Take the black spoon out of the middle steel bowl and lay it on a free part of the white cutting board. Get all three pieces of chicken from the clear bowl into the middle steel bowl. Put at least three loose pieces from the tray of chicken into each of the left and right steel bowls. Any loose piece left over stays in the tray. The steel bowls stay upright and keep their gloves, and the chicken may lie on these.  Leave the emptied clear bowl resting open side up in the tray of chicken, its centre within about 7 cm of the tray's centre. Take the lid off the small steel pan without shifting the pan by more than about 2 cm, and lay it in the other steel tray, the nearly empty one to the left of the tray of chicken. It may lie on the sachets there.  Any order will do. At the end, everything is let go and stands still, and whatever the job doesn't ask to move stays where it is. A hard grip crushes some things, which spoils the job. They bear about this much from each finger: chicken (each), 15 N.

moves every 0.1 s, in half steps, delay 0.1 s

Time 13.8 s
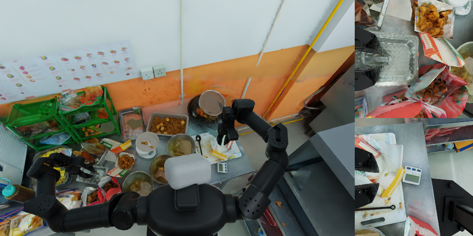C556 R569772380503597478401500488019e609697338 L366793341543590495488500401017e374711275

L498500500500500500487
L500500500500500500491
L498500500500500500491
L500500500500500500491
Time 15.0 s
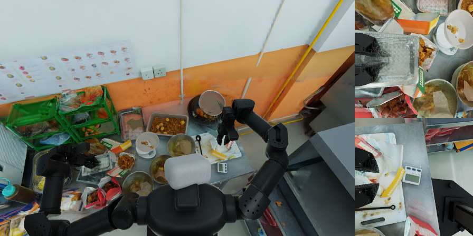C556 R569772380503597478401500488019e609697338 L382773354540590516538500407010e376716262

L574490550500448502491
L572492568500446502491
L548496551500464500491
L556494566500460502491
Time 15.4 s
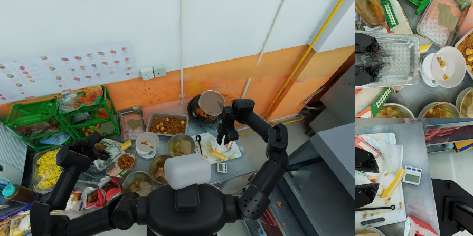C556 R569772380503597478401500488019e609697338 L395772366531590529569500427010e375713268

L555504602500438500491
L557502631497430504491e500340651
L534508650495422507491e524296669
L525512675495408507491e557292693
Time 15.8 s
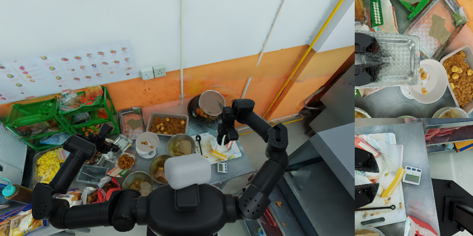C556 R569772380503597478401500488019e609697338 L405773379527589537583498444010e374705282

L511518701493396509491e588316718
L497526720492386511491e618360734
L492544729492390513491e642418737
L498562724494400513491e659478729
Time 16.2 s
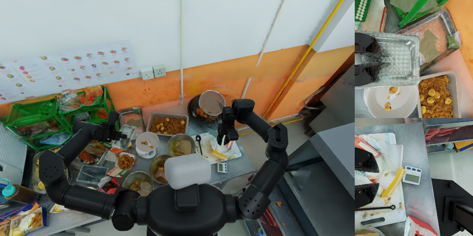C556 R569772380503597478401500488019e609697338 L410775403514590542598495479010e382685306

L507596693497424510491e655540698
L515620645499454506491e639588650
L501632583497480504491
L493628556500492502491
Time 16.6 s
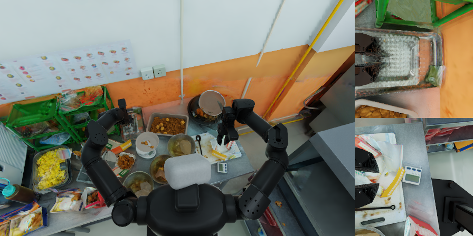C556 R569772380503597478401500488019e609697338 L411796437491591541597499524010e409693339

L492602529
L494576511
L493536505500498502514
L496514503500498502512
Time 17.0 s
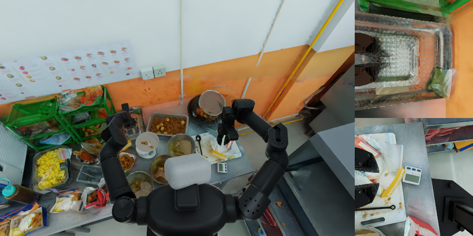C556 R569772380503597478401500488019e609697338 L410811441490591541597500525011e420707345

L498502502500500500510
hold
hold
hold
